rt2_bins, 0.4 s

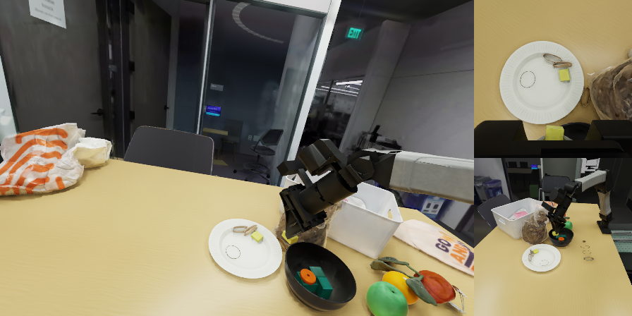R 389 286 139, 45 30 -84, 53 -85 -1, 22. Camera 16 508 451, 94 -12 -33, -7 -98 17

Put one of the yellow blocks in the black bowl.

0 114 75 93 128 129 118 255
